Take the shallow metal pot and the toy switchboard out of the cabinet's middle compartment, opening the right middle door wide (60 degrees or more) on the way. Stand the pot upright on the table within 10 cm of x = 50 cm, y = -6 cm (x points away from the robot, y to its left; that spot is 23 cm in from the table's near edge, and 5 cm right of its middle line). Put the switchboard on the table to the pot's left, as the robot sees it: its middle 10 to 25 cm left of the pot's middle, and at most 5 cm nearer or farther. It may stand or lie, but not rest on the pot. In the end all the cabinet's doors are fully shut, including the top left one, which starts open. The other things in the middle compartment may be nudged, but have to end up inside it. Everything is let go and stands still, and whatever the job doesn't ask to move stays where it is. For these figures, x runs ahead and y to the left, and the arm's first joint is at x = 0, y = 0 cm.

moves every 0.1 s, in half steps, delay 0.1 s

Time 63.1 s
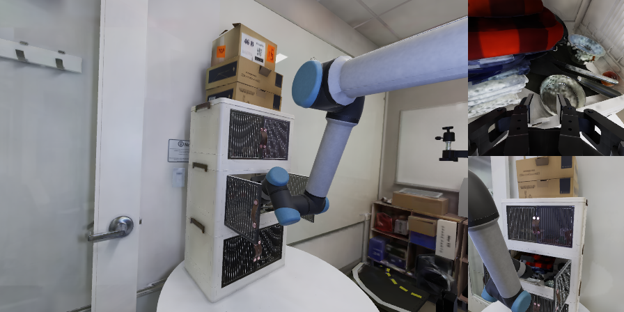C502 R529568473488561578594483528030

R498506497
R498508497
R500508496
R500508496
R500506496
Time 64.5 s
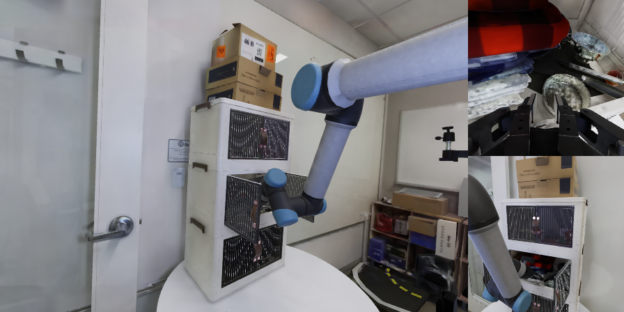C502 R528570475488562578594483528024

R496516528
R498514527
R499514524
R499512522
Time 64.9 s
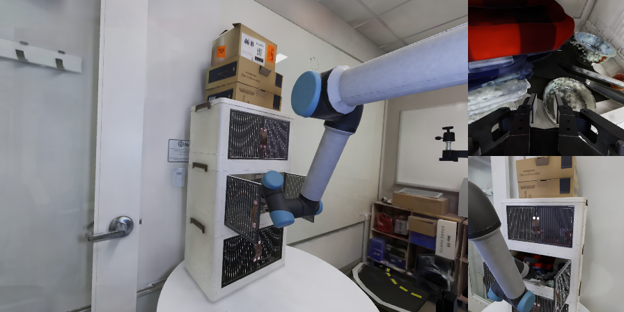C502 R526573479488562578594483528024

R498510520
R501508516
R501510513
R505512511
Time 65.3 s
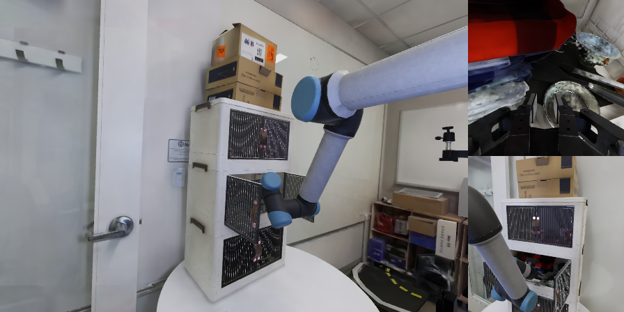C502 R526575482488562578594483528024

R504512510
R504512510
R502510508
R502510508
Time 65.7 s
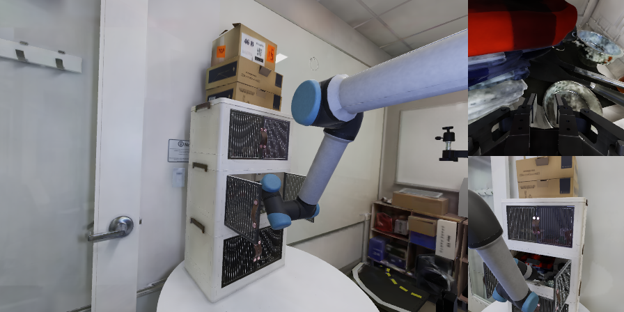C502 R526577483488562578594483528024

R504508507
R504508507
R504508507
R501508506
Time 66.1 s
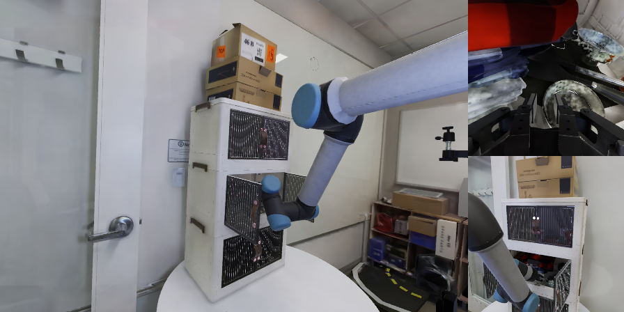C502 R526578484488562578594483528024

R503506505
R503504505
R503504505
R503506505
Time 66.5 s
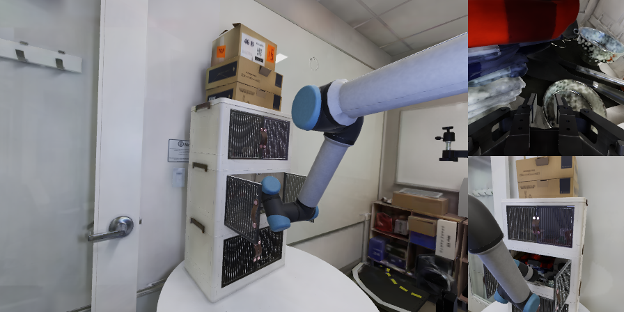C502 R526579485488562578594483528024

R503506505
R503506505
R503506505
R503506505
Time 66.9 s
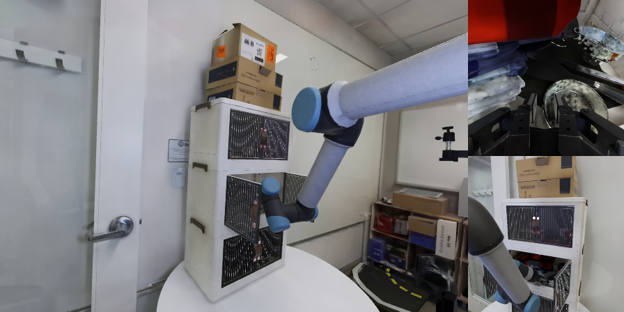C502 R526580485488562578594483528024

R503506505
R503506505
R503504505
R504502502
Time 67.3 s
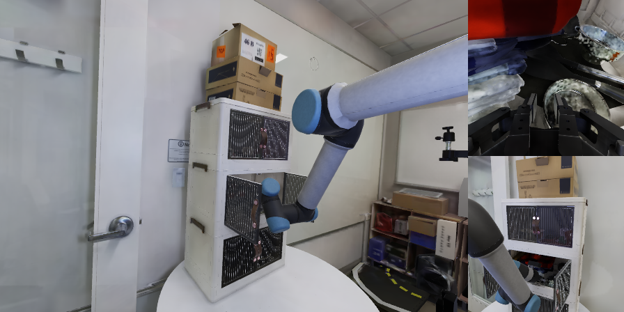C502 R526581486488562578594483528024

R504500502
R504500502500500500476
R502498503500500500476
R502500503500500500479
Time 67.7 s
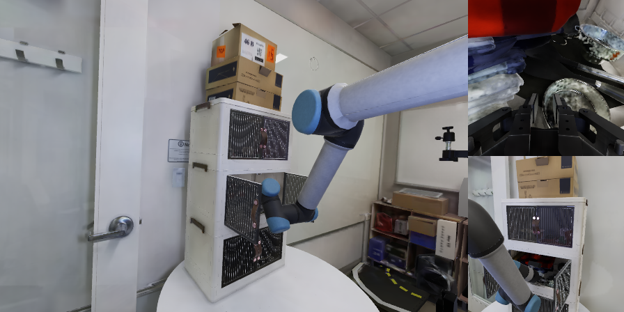C502 R526581486488562578594483528014

R501500502500500500493
R501500502500500500493
R502500499500500500493
hold
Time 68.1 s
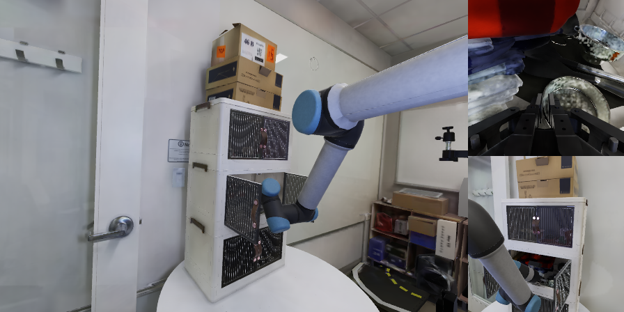C502 R526581486488562578594483528007

hold
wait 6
R500488500
R501476497503500501493
R501464497506500501493
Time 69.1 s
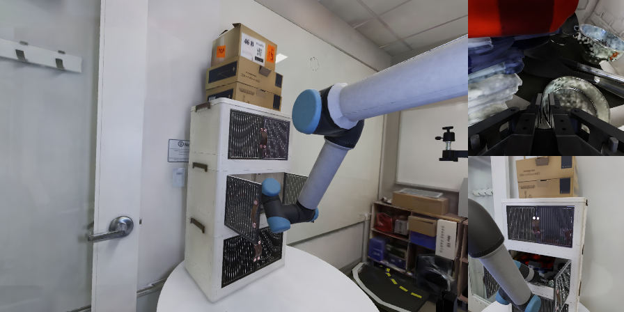C502 R526581486488562578594483528007

R499460498508500502493
R498458501508500502493
R497458499508500502493
R497456499507500503493
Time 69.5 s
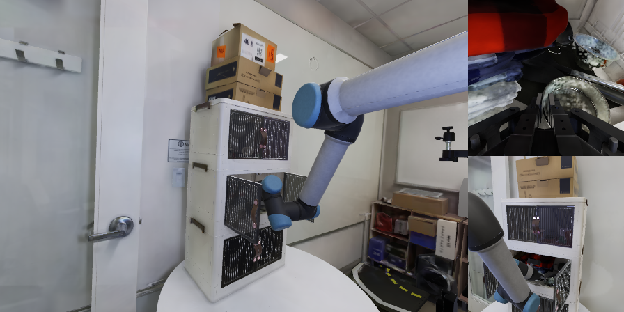C502 R527575485488559580594483528007

R496458500507500503493
R494468501
R495480503
R495488503
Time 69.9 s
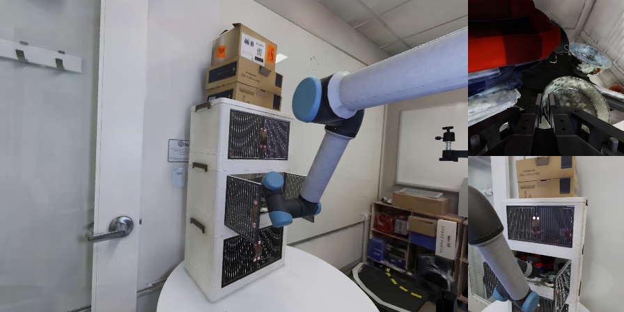C502 R527571484487557581595483527007

R495488503
R493488504
R495492503
R496496500
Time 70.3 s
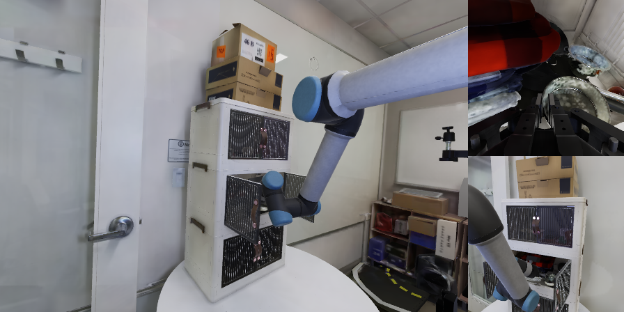C502 R527570485487557581595483527007

hold
hold
R504500488
R517500455499500498493
R534498411496500498493
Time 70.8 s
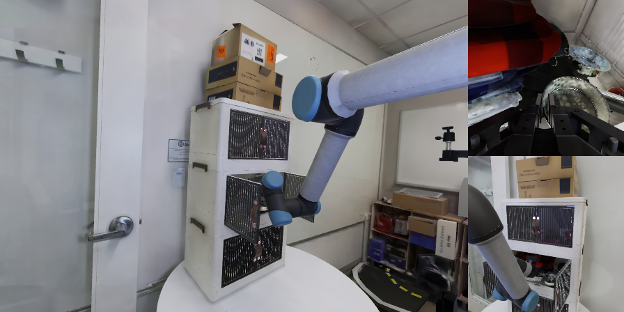C502 R527569483487557581595483527007

R548490376493500497493
R553482364493500500493
R547476375494500499493
R533480412
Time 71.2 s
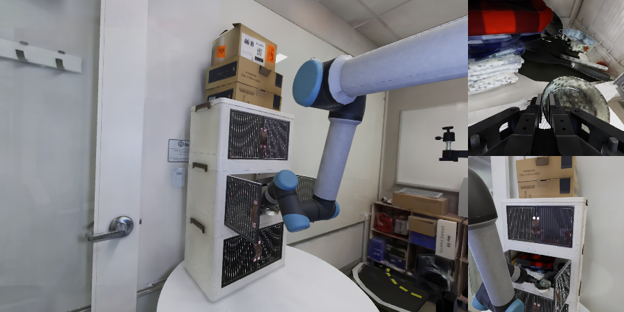C502 R536568462488560579594483528007

R516488457
R503498489
hold
hold
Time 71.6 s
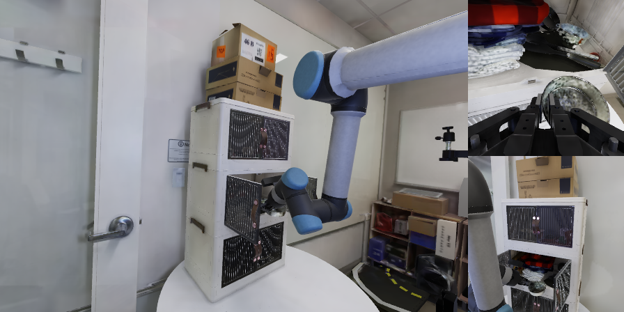C502 R539565454488560579594482528007

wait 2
R503516498
R511552498497506499493
R523606495497512499493
R539658488496518500493
R554698469497522499493
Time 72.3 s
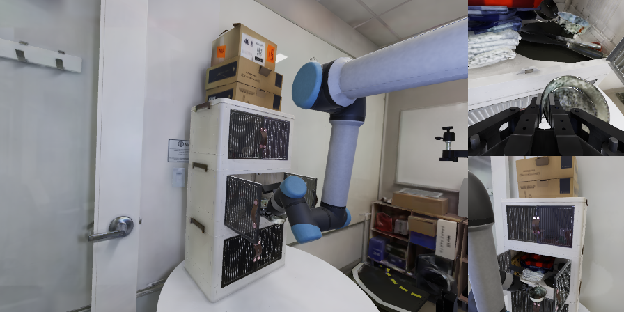C502 R541577454491561579596483524007

R567718449497524499493
R578724429497526499493
R585716413498526501493
R587696402500526500493
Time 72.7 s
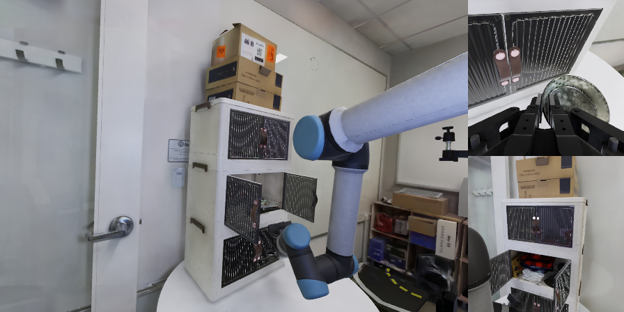C502 R552614445503562578598483510007

R584666399500522500493
R569624413499516498493
R545578440499510498493
R523536472
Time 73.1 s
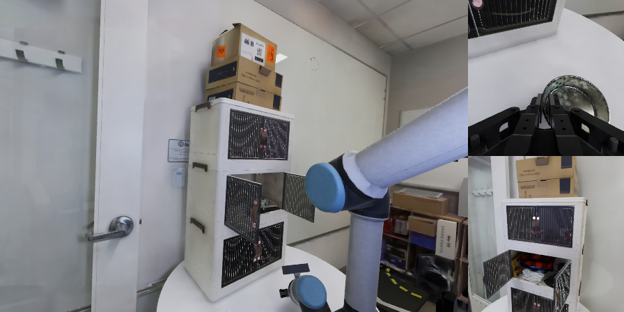C502 R565642429513562578598483497007

R510512489
R504504495
R504504495
R504504495
R503504498
R503502498
hold
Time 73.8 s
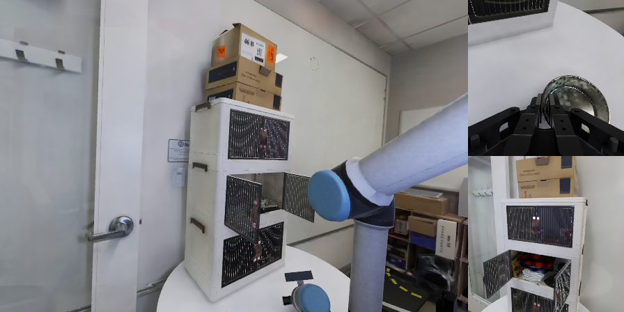C502 R567644427514562577598482496007

hold
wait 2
R500506500
R500510500
R500514500
